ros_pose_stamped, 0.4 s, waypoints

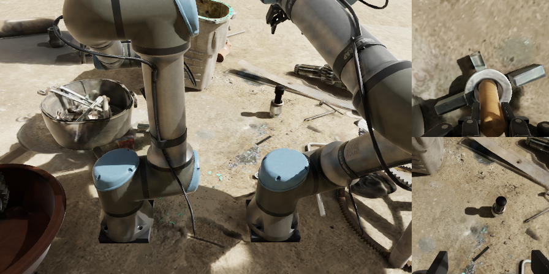R 380 -268 435, 49 0 -87, 0 -100 -1, 88. L 443 159 107, 0 0 -100, -42 -91 0, 26. Camera -561 1 764, 79 -2 -62, -1 -100 1
right_pose: {position: {x: 0.3797, y: -0.2679, z: 0.4351}, orientation: {x: -0.967, y: 0.003, z: -0.255, w: 0.002}}
right_gripper: {position: 0.0876}
left_pose: {position: {x: 0.4429, y: 0.1591, z: 0.1069}, orientation: {x: 0.976, y: -0.216, z: 0.000, w: 0.001}}
left_gripper: {position: 0.0256}

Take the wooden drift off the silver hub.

right_pose: {position: {x: 0.4228, y: -0.2828, z: 0.3823}, orientation: {x: -0.978, y: 0.063, z: -0.198, w: 0.001}}
right_gripper: {position: 0.0864}
left_pose: {position: {x: 0.4419, y: 0.1586, z: 0.1527}, orientation: {x: 0.976, y: -0.216, z: -0.001, w: 0.001}}
left_gripper: {position: 0.0041}
